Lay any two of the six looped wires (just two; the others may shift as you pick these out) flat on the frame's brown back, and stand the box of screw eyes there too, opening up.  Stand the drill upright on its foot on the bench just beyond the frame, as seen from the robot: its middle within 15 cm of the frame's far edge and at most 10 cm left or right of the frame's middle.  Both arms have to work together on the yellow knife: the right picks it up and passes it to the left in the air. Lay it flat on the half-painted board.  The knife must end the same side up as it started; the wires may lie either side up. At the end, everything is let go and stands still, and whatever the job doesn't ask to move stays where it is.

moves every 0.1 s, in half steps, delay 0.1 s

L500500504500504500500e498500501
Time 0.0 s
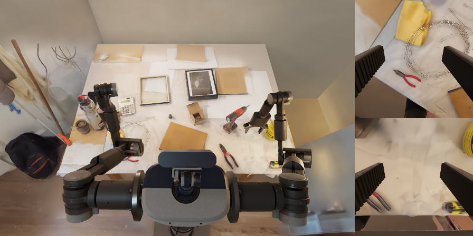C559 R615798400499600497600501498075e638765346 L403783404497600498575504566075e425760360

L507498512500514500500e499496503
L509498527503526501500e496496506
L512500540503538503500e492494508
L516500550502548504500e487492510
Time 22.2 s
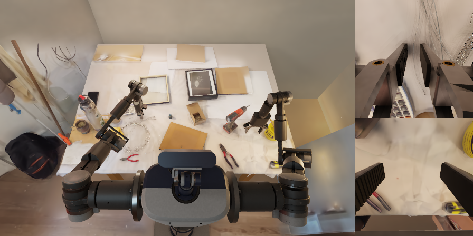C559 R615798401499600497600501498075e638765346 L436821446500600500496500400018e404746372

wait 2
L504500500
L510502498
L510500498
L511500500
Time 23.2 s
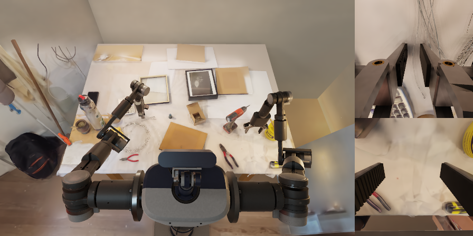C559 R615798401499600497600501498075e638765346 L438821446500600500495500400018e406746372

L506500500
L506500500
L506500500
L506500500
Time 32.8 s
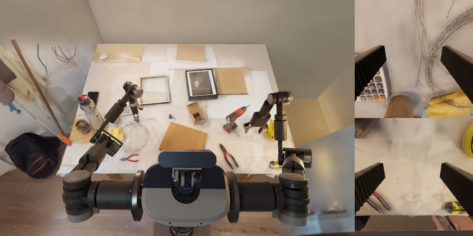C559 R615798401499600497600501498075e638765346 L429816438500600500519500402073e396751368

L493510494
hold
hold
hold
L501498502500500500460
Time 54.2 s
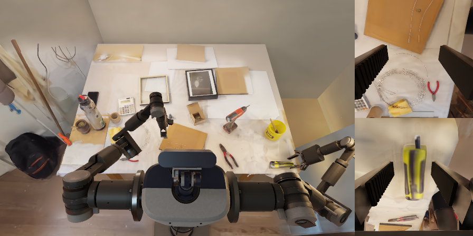C559 R669817357459591500500500400054e667772294 L483776390508600500499500400068e426750369

R495510498500500500460
R497502499499500498460
R500500500500500500460
R500500500500500500467
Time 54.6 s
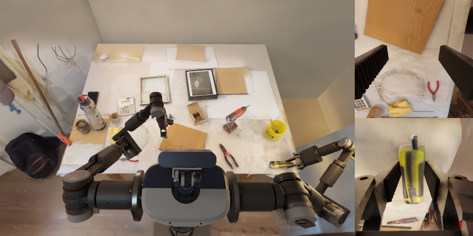C559 R668819357460592500500500400033e666773293 L483776390508600500499500400068e426750369

R500500500500500500467
R500500500500500500467
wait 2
R495456504
R490412506
R468414526
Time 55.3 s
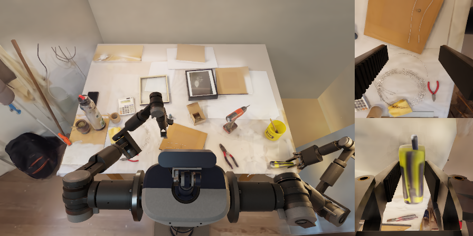C559 R667814356459591499500498400033e666772295 L483776390508600500499500400068e426750369

R443430541
R430436546
R426440551e492490560
R426440551e494484559
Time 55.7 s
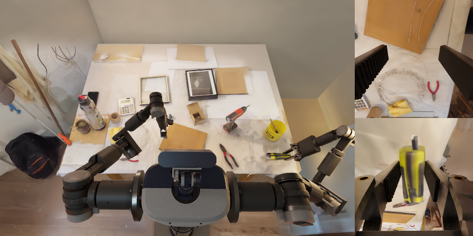C559 R655798364460592499499499400033e665770307 L483776390508600500499500400068e426750369

R428442545
R427440548
R423438549
R424438551e489470567
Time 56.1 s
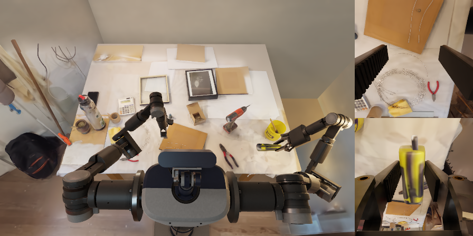C559 R639786373460592499499499400033e662767321 L483776390508600500499500400068e426750369

R424440551e494462563
R430440545
R426438546
R422438548e474458572
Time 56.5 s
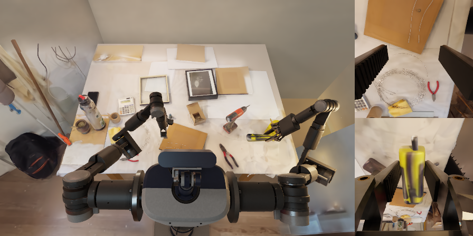C559 R623774382460592499499499400033e658760336 L483776390508600500499500400068e426750369

R422436548503500501490e479450565
R459462526
R489488509
hold
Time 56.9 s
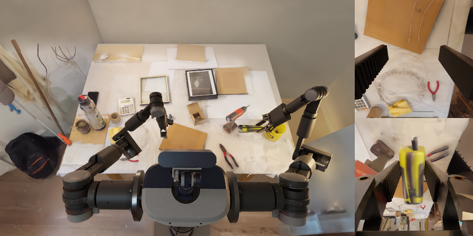C559 R612764390460592501499500400033e653754347 L483776390508600500499500400068e426750369

hold
R484506504e491504504
R446522516496502502490e466514512
R394544527491504504490e435526521
R344558531489502505490e405534527
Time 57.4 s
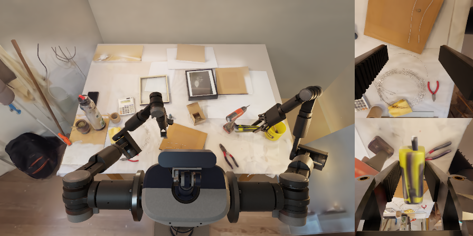C559 R604768392460592499497498400033e648756349 L483776390508600500499500400068e426750369

R302564524490500502490e380536529
R271562511494498500490e364532527
R261550494e357524521
R260536476504492498490e356514514
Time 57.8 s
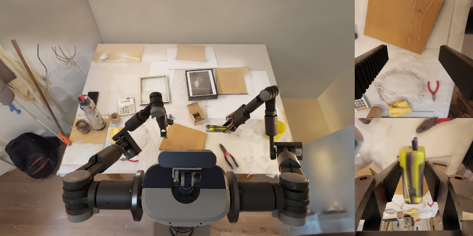C559 R563781397459591496494492400033e625762354 L483776390508600500499500400068e426750369

R277522465508490499490e368504510
R310508460511490500490e389498503
R354500461509492501490e413494499
R410496472507494501490e447494498
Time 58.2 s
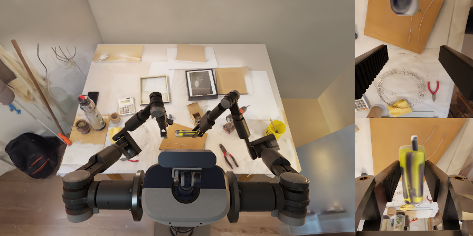C559 R520786392460592499498498400033e600764356 L483776390508600500499500400068e426750369

R464496487e478498498
R494498496
hold
hold
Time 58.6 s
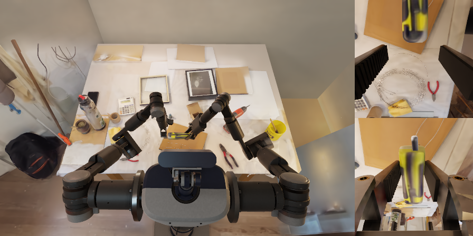C559 R513786389460592501500501400033e594763356 L483776390508600500499500400068e426750369

hold
R479480502
R458458504
R448448504
R448446504498500501490
R468468502
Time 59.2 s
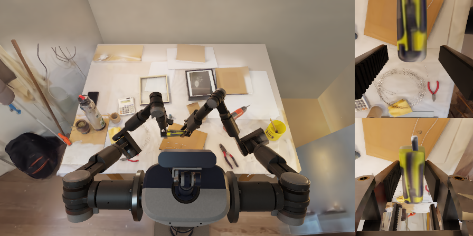C559 R505778391459591501499500400033e588758359 L483776390508600500499500400068e426750369

R489490500e499488509
Re509496505
hold
hold
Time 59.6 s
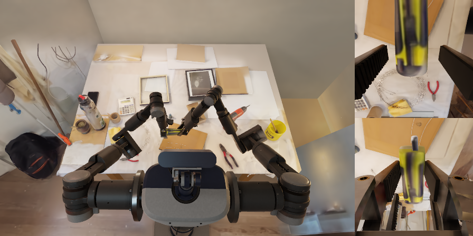C559 R502775391459591500499500400033e585754361 L483776390508600500499500400068e426750369

L500500500500500500460
L500500500500500500460
L500500500500500500460
L500500500500500500460
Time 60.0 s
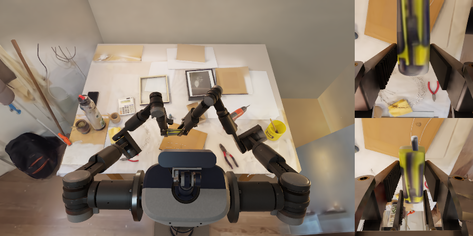C559 R502775390460591500499500400033e585754361 L483776391508600500499500400042e426750369

L500500500500500500460
L500500500500500500460
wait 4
R500500500500500500529
R500500500500500500529
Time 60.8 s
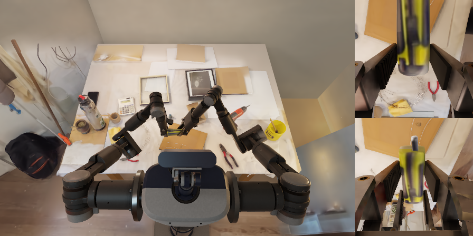C559 R502775390460591500499500400034e585754361 L483776391508600500499500400042e426750369

R500498500500500500527
R500500500500500500510
hold
hold
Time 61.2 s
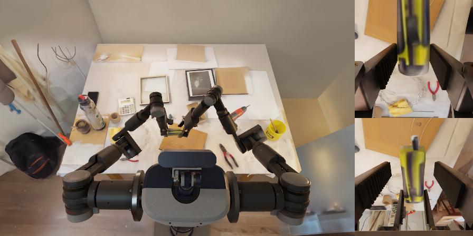C559 R502775391459591500499500400061e585754361 L483776391508600500499500400042e426750369

hold
R517476499
R534454499502498499500
R540446503
R540444503
R523468503
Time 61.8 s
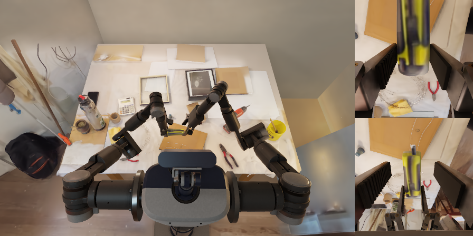C559 R509767390460592500500500400061e586751364 L483776391508600500499500400042e426750369

R504490505
hold
hold
L494502502e495504498
L480512508497498497490e484514494
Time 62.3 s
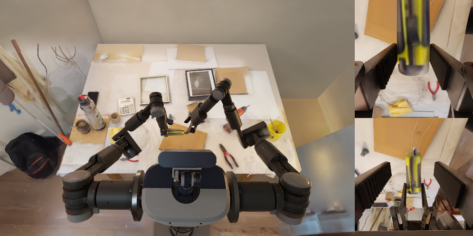C559 R511764391460592501499500400061e587749365 L483776391508600500499500400042e425750369

L459524517493498494490e467526488
L435538525490496491490e450538480
L411550531487492490490e436548472
L389560529487488490490e426552462
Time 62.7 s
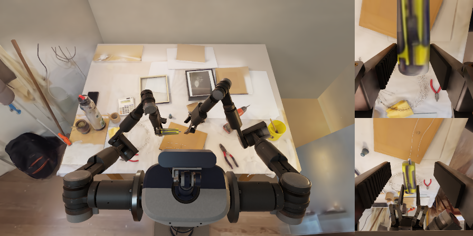C559 R511764391460592501499500400061e587749365 L472782394513599494499494400042e417756365

L364568527489488489490e417556452
L342576521491486489490e408556441
L321580508492484492490e404554432
L299578495496484495490e400548422
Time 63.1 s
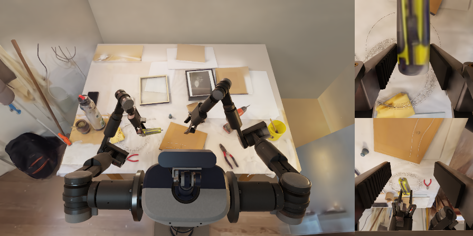C559 R511764391460592501499500400061e587749365 L443796400522597489506487401042e400767355

L286572481499484498490e402540415
L279564464501484502490e405530414
L274552447502484506490e408522410
L278536435504484509490e415512410
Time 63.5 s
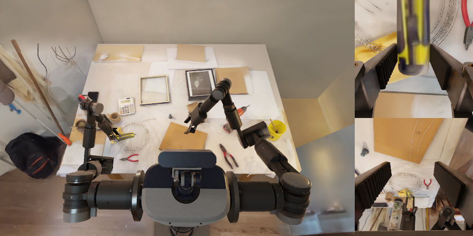C559 R511764391460592501499500400061e587749365 L399810395524597492514488402042e381774338

L292520427505486511490e422504418
L305506423506490515490e431498423
L329494424506492515490e440494430
L356486430505494513490e449490441
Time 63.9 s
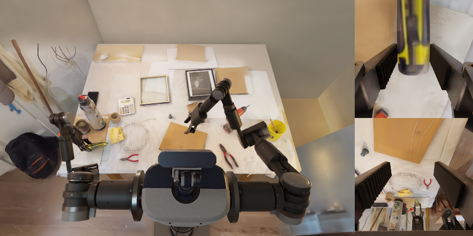C559 R511764391460592501499500400061e587749365 L356813381517599498521494402042e366775322

L384484440504496514490e461490453
L419486456502496510490e473492466
L454490474502498506490e485494480
L481496491e494498492
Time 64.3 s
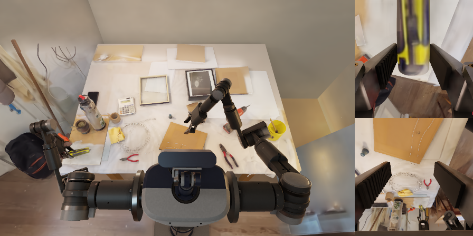C559 R511764391460592501499500400061e587749365 L335810370509600501524499403042e358774313

hold
hold
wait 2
L500512500
L500524500
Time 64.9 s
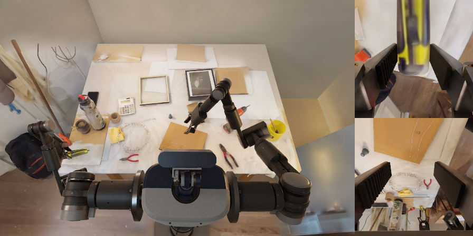C559 R511764391460592501499500400061e587749365 L333810369508600502524500403042e358774311

L501528497
L503528497
L503528497e520514500
L501518497e518510506
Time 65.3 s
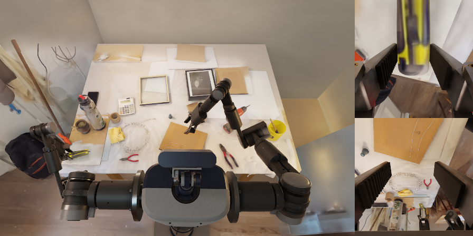C559 R511764391460592501499500400061e587749365 L333815369507600502524500403042e359775309

L504506500
L500500500500500500520
L500500500500500500520
L500500500500500500518
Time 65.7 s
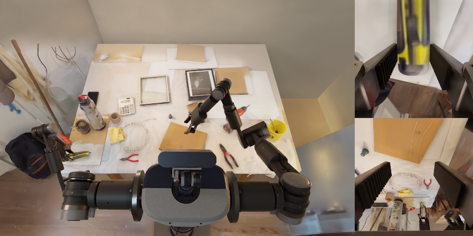C559 R511764391460592501499500400061e587749365 L333817368508600501524499403048e361777310

L500500500500500500507
hold
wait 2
L498464501
L496426500
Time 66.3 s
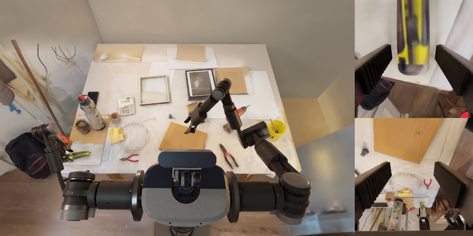C559 R511764391460592501499500400061e587749365 L333816368508600501524499403060e360776311

L489410505
L487410505
L492446506e491478536
L495484504e503494518
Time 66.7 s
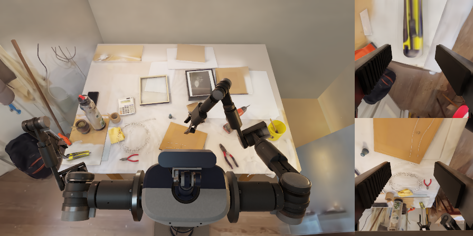C559 R511764391460592501499500400061e587749365 L332800369507600502524500403060e356770317

hold
hold
hold
R500504506e502500499
R500516522503496497500e502496504
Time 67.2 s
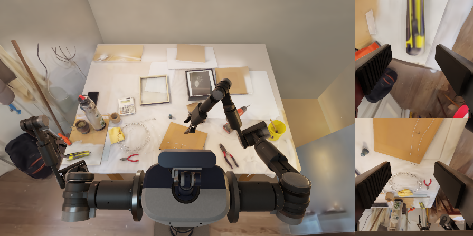C559 R511764391460592501500501400061e587749365 L332798369507600502524501403060e356770319

R502530542504490490500e501486508
R508544560505486485500e501478513
R515558572504482483500e504474514
R529570579504480479500e504470516
